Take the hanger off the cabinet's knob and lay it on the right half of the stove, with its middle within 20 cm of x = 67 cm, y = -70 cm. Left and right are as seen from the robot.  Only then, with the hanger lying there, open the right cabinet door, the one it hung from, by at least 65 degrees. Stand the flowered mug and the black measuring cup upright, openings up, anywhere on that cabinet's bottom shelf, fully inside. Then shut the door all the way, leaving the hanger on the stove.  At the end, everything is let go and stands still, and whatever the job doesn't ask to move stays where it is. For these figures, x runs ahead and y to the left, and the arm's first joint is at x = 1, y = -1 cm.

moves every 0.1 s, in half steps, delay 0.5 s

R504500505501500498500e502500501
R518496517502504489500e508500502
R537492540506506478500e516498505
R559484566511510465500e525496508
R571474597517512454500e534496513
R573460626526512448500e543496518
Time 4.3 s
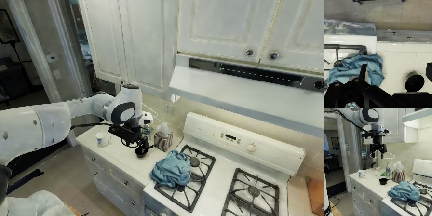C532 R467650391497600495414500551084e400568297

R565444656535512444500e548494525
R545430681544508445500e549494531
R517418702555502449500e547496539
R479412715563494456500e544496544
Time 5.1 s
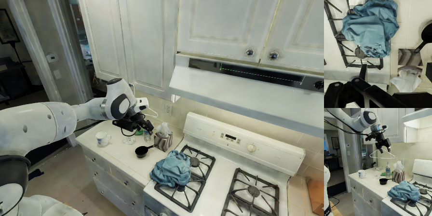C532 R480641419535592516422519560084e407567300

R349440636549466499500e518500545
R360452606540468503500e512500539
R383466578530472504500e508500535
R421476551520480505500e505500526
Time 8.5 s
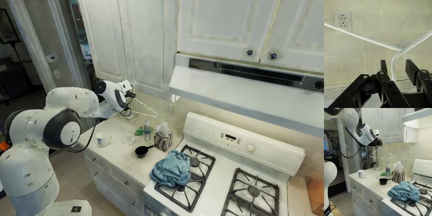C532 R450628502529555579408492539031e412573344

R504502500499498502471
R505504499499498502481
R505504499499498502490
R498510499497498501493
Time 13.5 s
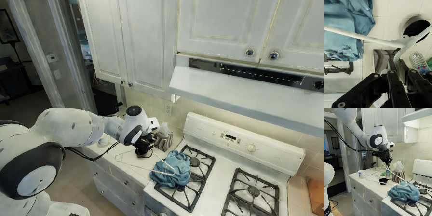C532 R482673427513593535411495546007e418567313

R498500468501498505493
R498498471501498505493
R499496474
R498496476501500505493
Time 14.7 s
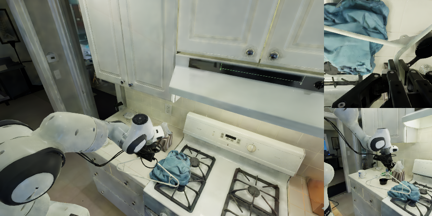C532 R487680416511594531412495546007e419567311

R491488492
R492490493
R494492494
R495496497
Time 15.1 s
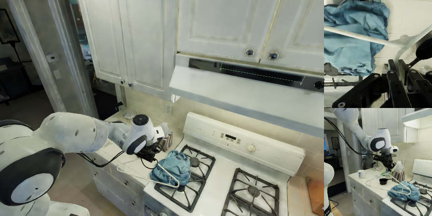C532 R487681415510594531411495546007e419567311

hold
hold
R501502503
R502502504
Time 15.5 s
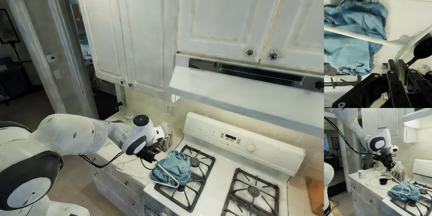C532 R487679414509594533411492545007e419567309

R502502504
R503502502
R503502502
R503502502
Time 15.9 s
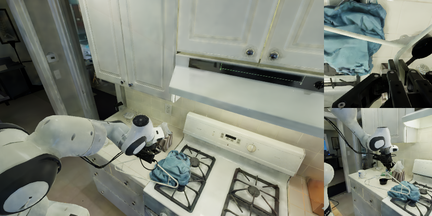C532 R486679414508594533411492545007e419567307

R503502502
R503502502
R503502502
R503502502
R505500503
R505498503
R505498503
R510496503499500497493e500500507
R529496503497498494493e502500517
R556492503494492487493e503500534
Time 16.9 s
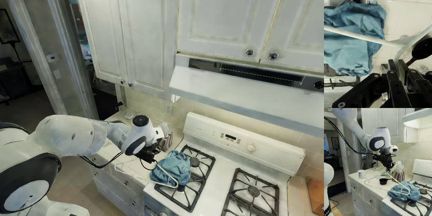C532 R486679414508594533411492545007e418567308

R591490502487484479493e507502555
R629490501480476470493e513504577
R660490500473468463493e523510599
R685494497465462461493e534518617
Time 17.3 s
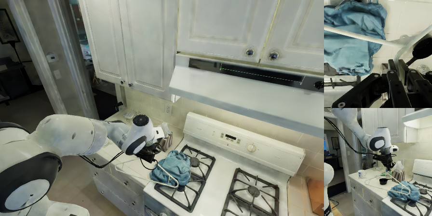C532 R487679414509594533411492545007e419567309

R704502491457456459493e547530629
R720510487450450459493e564542637
R731522481444444461493e580558641
R736532476438442464493e595574639
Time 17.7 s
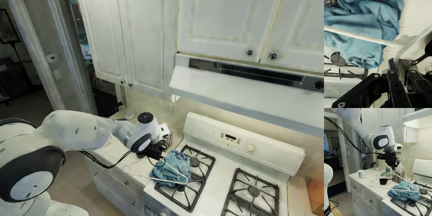C532 R499677415516594530408502540007e419567315

R738546469435438469493e610592629
R735562461432436474493e621608614
R730576451430434480493e630624599
R720590440430436485493e635636578
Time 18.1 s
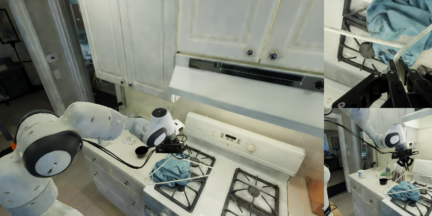C532 R526676412529594519405526518007e425571330

R706600432432436490493e634646557
R689608425435438497493e629652536
R672610419439440502493e622654518
R652610417442444504493e610652502
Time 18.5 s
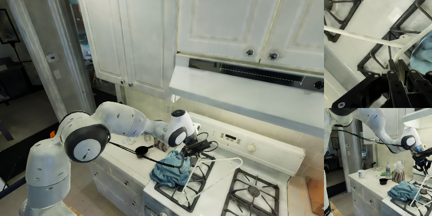C532 R559682406540592501410539480007e439582346

R633604418449448505493e597646489
R614596423455454506493e583636481
R594582430461460507493e568622475
R577566443466466506493e554606476
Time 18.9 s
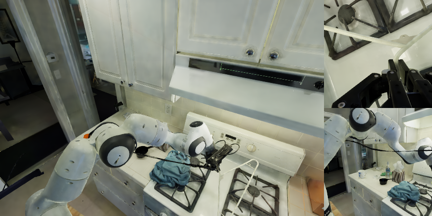C532 R586699393544588486423529443007e457600354

R559546458475472504493e538584478
R544524477480480502493e524560486
R528504496487486499493e513536494
R519490507491490499493
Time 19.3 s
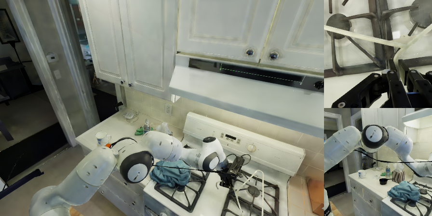C532 R603717378545586476439510422007e471619353

R512482512494492499493
R508480509495494497493
R508482507495496497493
R507486504495496497493
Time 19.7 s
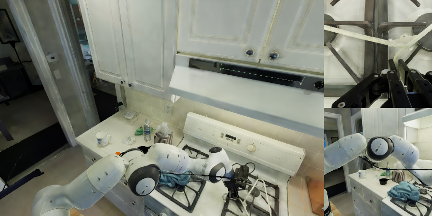C532 R610727369544585472448499415007e477630349

R504488505
R502492504
R499496502
hold
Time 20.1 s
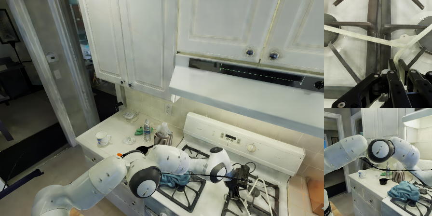C532 R611727370545585472449498414007e478633349

hold
hold
R498508499
R498516499
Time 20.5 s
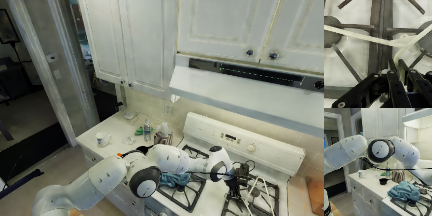C532 R612726371546584471451497413007e478633349

R498522499
R498524499
R500518500500500500518
R503512502501500498518
R505504503501500498518
R505502503501500498509
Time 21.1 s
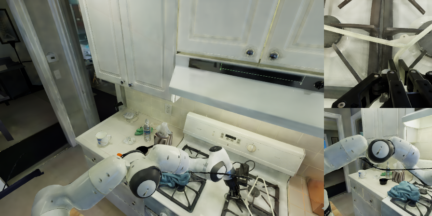C532 R612726370546584471451496413007e478633349

R505502503
R505504503
R503504502
R503504502
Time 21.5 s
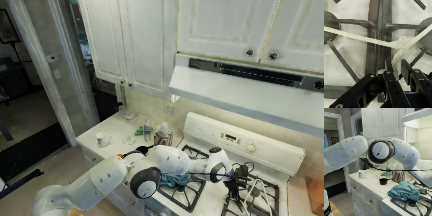C532 R611729370545584470451495413020e478634349

R503504499
R503502499
hold
hold
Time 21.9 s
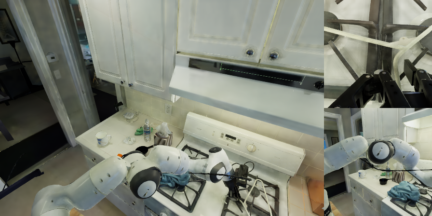C532 R612728370546584470451495413026e478634349

R464480509506510506500
R429458519509518512500
R400460525514526520500
R377466525515530525500
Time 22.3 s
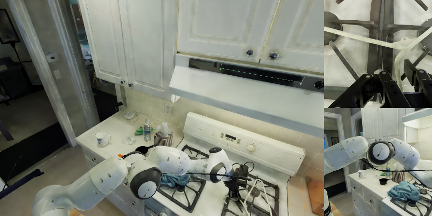C532 R612729370546584470451496413026e478635349

R366478524517530526500
R362490519519532527506
R359496515520532525506
R363498513520532525500
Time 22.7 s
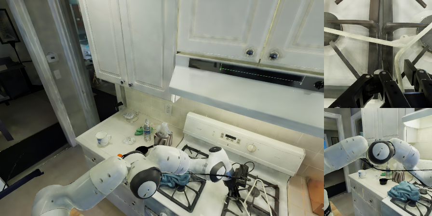C532 R610728372544585470448497415026e478633349

R364486516521532524500
R366476519521532524500
R364466523522532522500
R390468515515524518500
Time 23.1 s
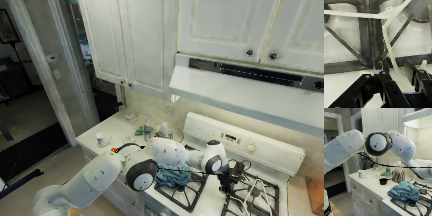C532 R597725377532590472437498423029e474624351

R390462517516524516500
R388458518516526516500
R380454523519528516500
R392458518515524514500
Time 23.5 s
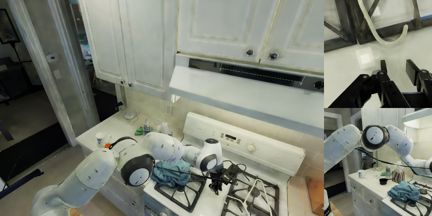C532 R583726380520595476426499433032e471615351

R391452520515524514500
R390448522518526513500
R385444523520528514500
R398450517516522512500
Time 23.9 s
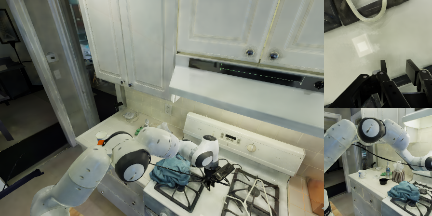C532 R573722384512598481419499442032e467608350

R382434524518528513505
R364422534522534513505
R348406546525538512505
R373422531520528509500
